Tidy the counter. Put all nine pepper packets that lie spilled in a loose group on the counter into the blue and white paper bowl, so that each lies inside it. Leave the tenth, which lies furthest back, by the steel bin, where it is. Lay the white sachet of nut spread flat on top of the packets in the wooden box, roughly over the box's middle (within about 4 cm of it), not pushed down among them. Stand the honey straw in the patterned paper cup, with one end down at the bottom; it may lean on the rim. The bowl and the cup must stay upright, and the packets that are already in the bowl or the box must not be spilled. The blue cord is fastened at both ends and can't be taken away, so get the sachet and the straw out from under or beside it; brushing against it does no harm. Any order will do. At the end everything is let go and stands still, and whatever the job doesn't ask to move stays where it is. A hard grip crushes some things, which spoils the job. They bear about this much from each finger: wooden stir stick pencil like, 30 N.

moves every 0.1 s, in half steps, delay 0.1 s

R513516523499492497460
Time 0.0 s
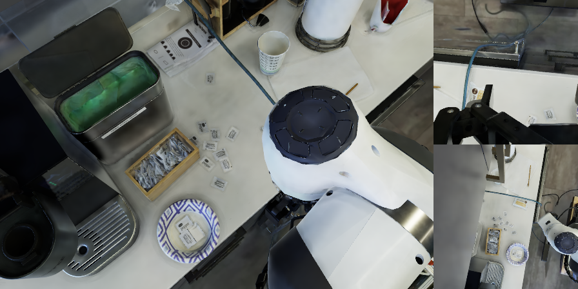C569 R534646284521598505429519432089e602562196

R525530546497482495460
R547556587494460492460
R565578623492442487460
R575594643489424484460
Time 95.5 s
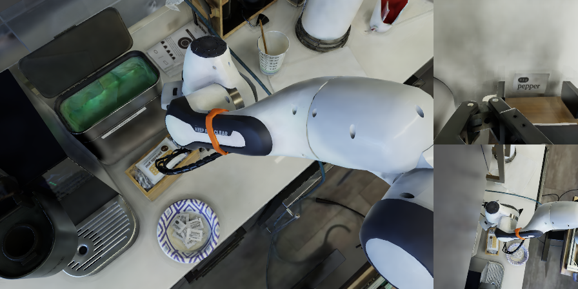C569 R478710335485598485568499427065e558585269

R503502503
R501496503
R502494501
R500494500
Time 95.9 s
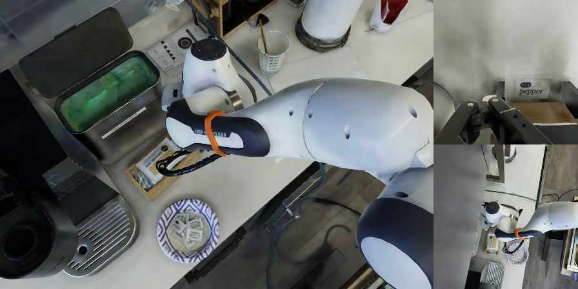C569 R478711335485598486567500426065e557586269

R500494500
R500494500
R500494500
R501494498
R503496499
R503496497
R503498497
R503498497
R503500497
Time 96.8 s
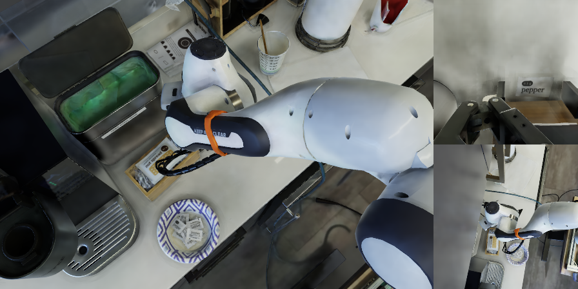C569 R478710336485598486567500426065e557586269

R503500497
R503500497
R503500497
R503500497498498499460
R503502497498498499460
R503502497498498499460
R503502497500498500460
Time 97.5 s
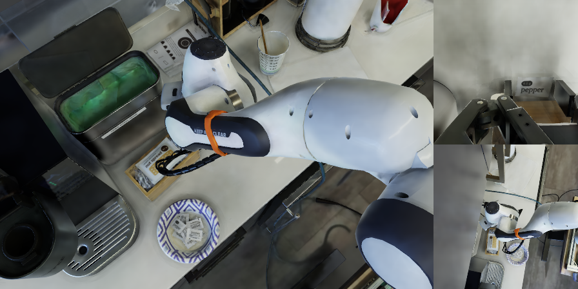C569 R478710336485598486567500426041e557586269

R503504497500498500460
R503504497498500499463
R503474497498500499463
R504444495498500499463
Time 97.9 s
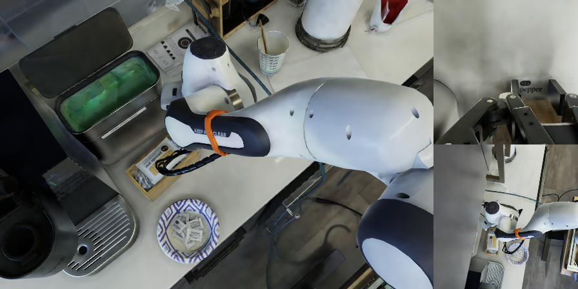C569 R478710336485598486567500426037e558584268

R536410480500516500490
R566384467499532502490
R604408429499554502490
R628438395499568502490
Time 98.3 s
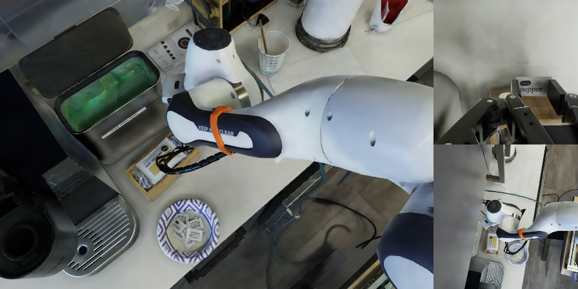C569 R484698333484598487559499419037e562577261

R588472356501576503490
R535494332503582503490
R475500321505578504490
R435500320507572504490
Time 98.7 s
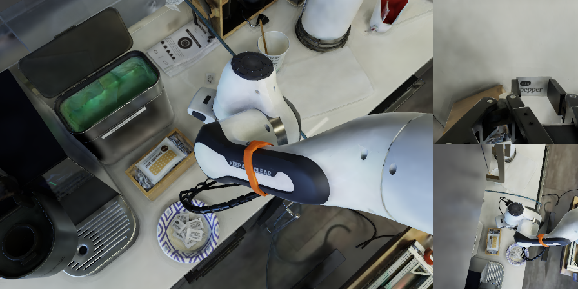C569 R493696312482598492524497403037e569566245

R422498337507552504490
R422496356507536504490
R435504390505520504490
R446514415505512504490
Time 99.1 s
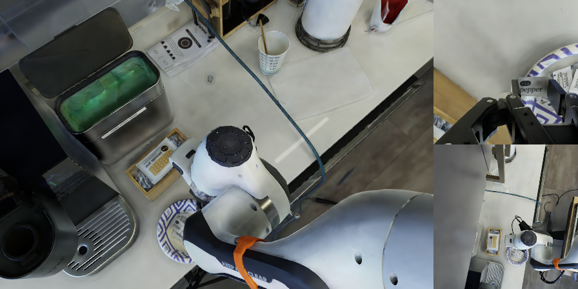C569 R482697286482598497503498400037e569563234

R461524451504508506490
R470532475504506506490
R478526495504504506490
R480520504503502505490
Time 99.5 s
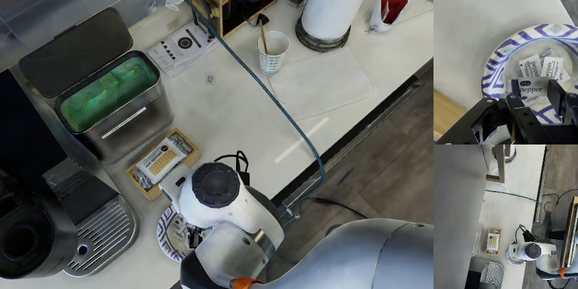C569 R479700279482598499501499400037e568562233

R477512507503502505490
R477508507503502505490
R476504509503502505490
R477504507503502505490
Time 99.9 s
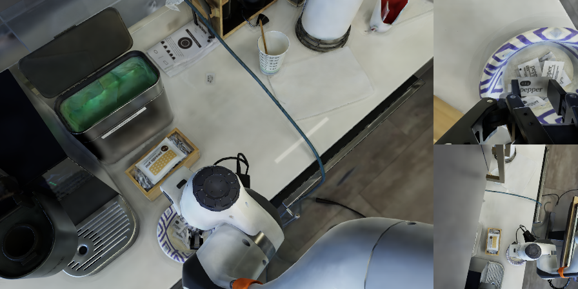C569 R479701279481598499500499400037e568563233

R479504506
R482504503
R488502504
R492500504
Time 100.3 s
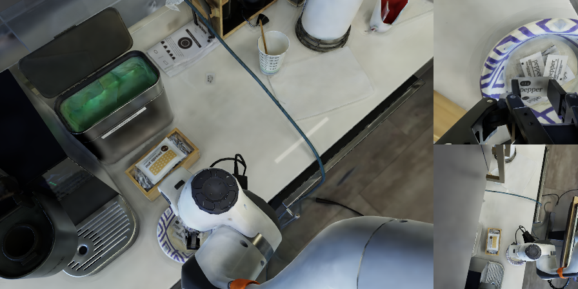C569 R477701279480598500500500400037e567563234

R499500504
hold
hold
hold
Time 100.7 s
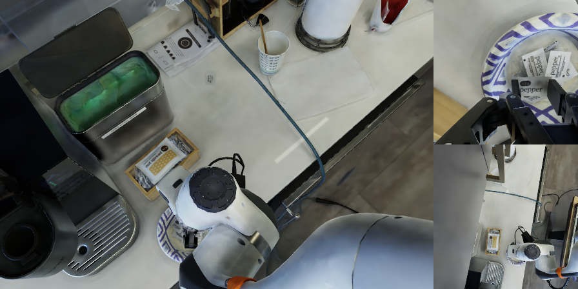C569 R476701280480598500499500400037e566564235

hold
hold
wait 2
R503498499500500500516
R503498499500500500516
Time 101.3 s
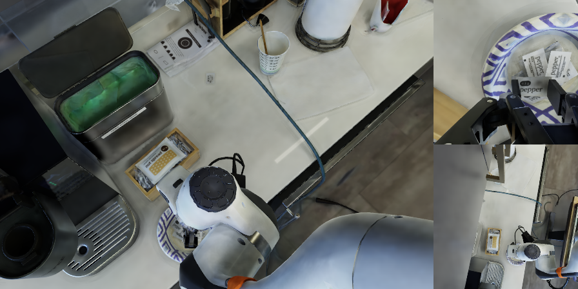C569 R476701280480598500500500400037e566564235

R503476499500500500516
R503452499500500500510
R506412494501500492500
R513376487499500483500
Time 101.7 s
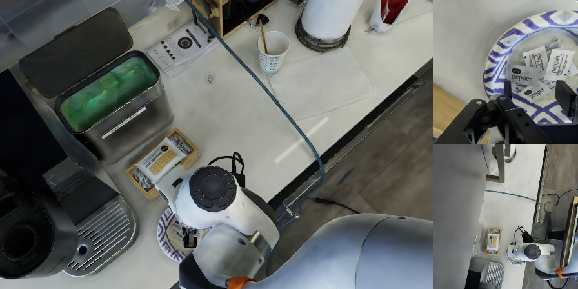C569 R476698280480598500500500400053e568563233

R520362477498500474500
R527362469501500466500
R528384465499500470500
R527406465500502475500
